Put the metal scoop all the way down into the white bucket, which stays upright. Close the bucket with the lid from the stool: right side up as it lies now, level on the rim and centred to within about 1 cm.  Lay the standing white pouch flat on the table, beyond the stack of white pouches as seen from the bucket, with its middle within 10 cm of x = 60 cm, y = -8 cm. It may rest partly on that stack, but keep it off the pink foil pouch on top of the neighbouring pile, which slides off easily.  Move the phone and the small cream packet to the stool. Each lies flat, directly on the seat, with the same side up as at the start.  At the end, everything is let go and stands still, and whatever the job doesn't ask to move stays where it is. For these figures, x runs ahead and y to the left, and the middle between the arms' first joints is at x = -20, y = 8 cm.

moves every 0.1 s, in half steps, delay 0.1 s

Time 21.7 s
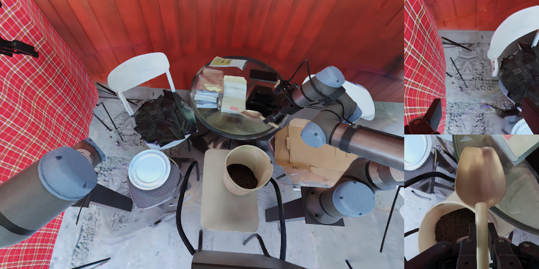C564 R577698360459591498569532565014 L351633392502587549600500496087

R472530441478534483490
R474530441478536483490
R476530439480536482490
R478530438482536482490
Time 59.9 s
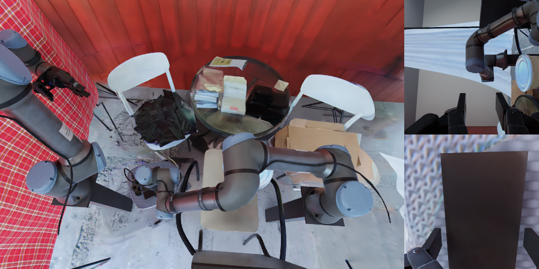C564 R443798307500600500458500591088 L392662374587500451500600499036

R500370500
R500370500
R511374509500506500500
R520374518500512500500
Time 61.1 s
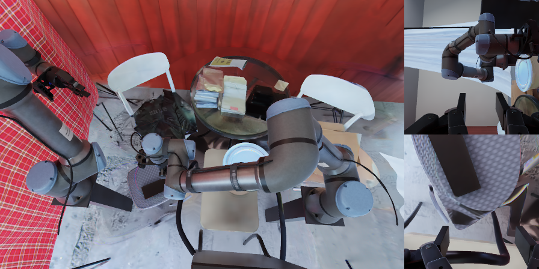C564 R466743325501600500500500600073 L392662374587500451500600499036

R581424562500542500500
R581422564500542500500
R581424564500542500500
R581422564500542502500
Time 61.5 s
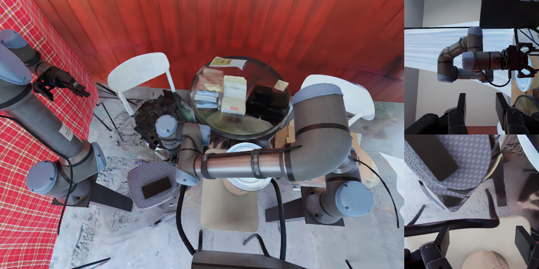C564 R478731335501600500522500597073 L392662374587500451500600499036

R581424562500542500500
R583422562500542500500
R583424562500542500500
R583424564500542500500
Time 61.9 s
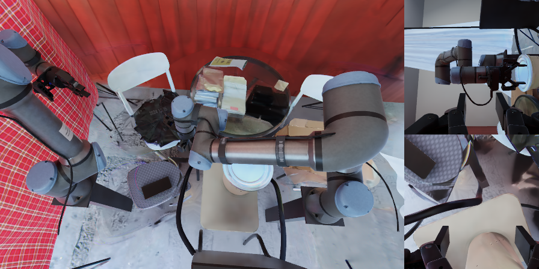C564 R495716347500600500549500587073 L392662374587500451500600499036

R581424564500544500500
R581424562500544500500
R583424562502542500500
R583424562502542500500
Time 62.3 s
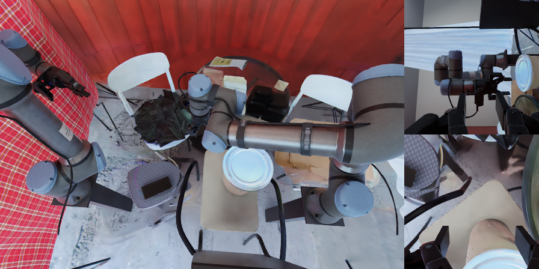C564 R509703358500600500571500571073 L392662374587500451500600499036

R583424564500542500500
R583424562500542500500
R552448540500526502500
R522474517500512502500
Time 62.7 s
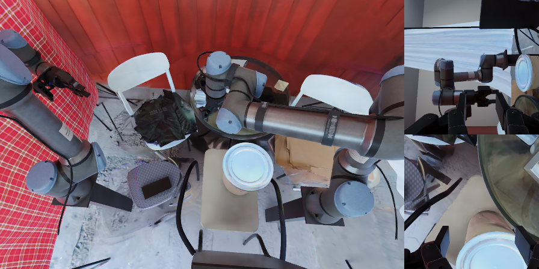C564 R523691369501600500586500552073 L392662374587500451500600499036

hold
hold
hold
hold
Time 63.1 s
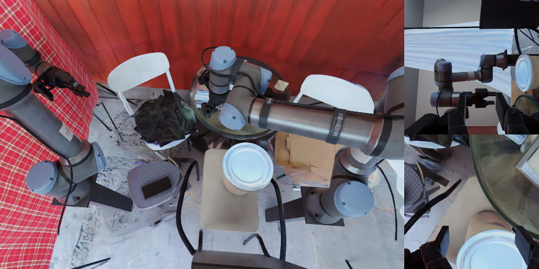C564 R523690369500600500586500551073 L392662374587500451500600499036

R510504517500504500500
R530516559500516500500
R566536617500534500500
R607556672500552500500
R652572708500566500500
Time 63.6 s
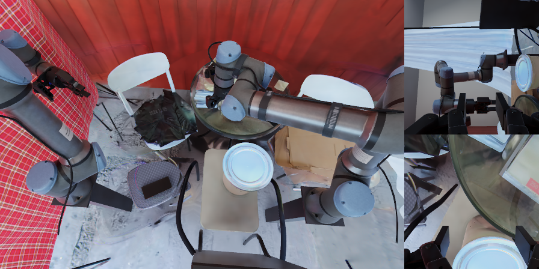C564 R533695386500600500593500536073 L392662374587500451500600499036

R697584727500574500500
R640560647500550498500
R665562640500552498500
R700570642500560500500
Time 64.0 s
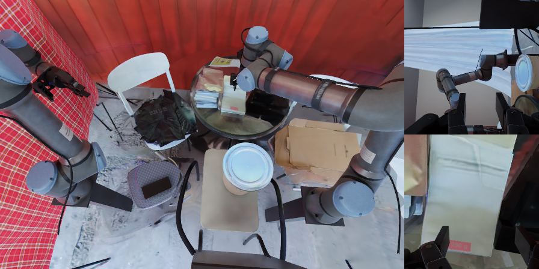C564 R559706416500600500600500502073 L392662374587500451500600499036

R684564627500554500500
R685562601500550500500
R695562588500550500500
R679558578500544500500
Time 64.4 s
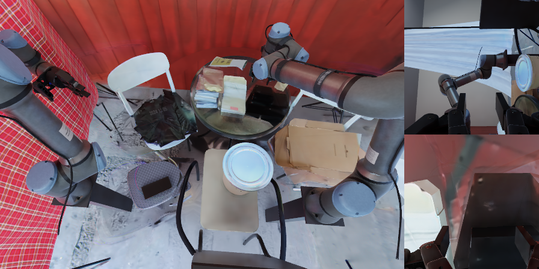C564 R598719439500600500594500465073 L392662374587500451500600499036

R652548553500536500500
R628540536500530500500
R632542535500532500500
R558520515500514500500
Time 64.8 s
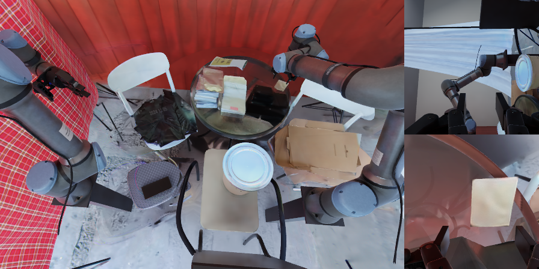C564 R624727447500600500584500446073 L392662374587500451500600499036

R513506504
hold
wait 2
R498514502
R497526504
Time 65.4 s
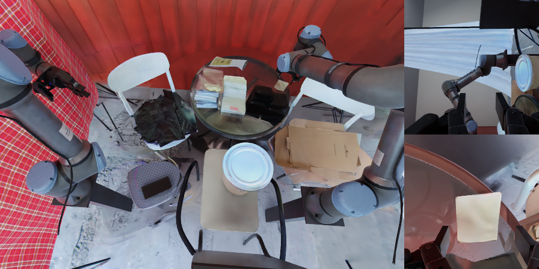C564 R626728448500600500583500444073 L392662374587500451500600499036

R497530504
R496530502
R498532498
R498526498
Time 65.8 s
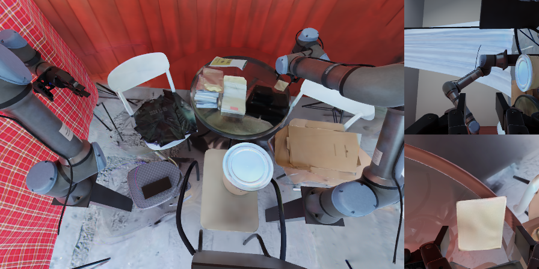C564 R626732449500600500583500444073 L392662374587500451500600499036

R500526498
R498528498
R498528498
R500522498
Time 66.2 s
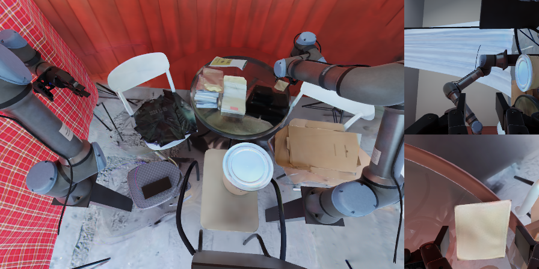C564 R626738449500600500583500444073 L392662374587500451500600499036

R500510498
R500506498
hold
hold
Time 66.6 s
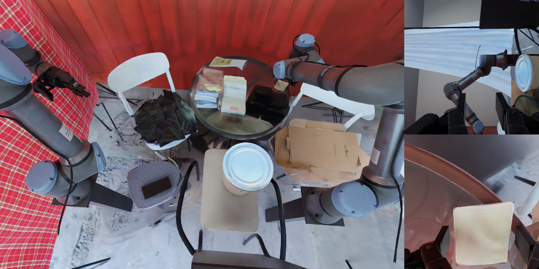C564 R626739449500600500583500444073 L392662374587500451500600499036

R500502498500500500460
R500502498500500500460
R500500500500500500460
R500502500500500498460
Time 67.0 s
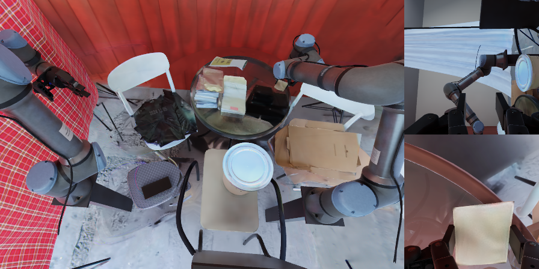C564 R625739449500600500583500444061 L392662374587500451500600499036

R500502500500500498460
R500502500500500500460
R500500500
hold
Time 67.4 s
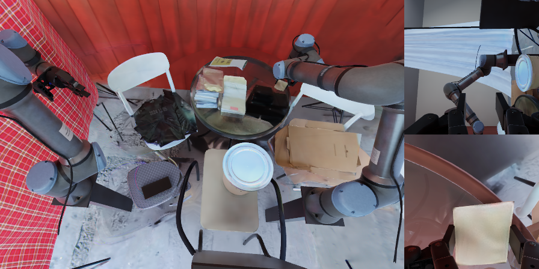C564 R625739449500600500583500444060 L392662374587500451500600499036

hold
hold
R502456500
R500412500
R483378494502492500490
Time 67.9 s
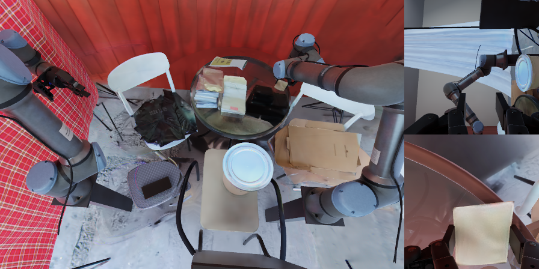C564 R625733448500600500583500444060 L392662374587500451500600499036

R464382487502484500490
R436398472502472500490
R421410468500466500490
R408420461500460500490
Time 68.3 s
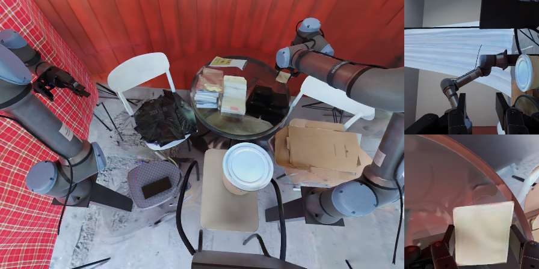C564 R616714444500600500590500457060 L392662374587500451500600499036

R408422459500460500490
R408422459502460500490
R408422461502460500490
R408422461502460500490
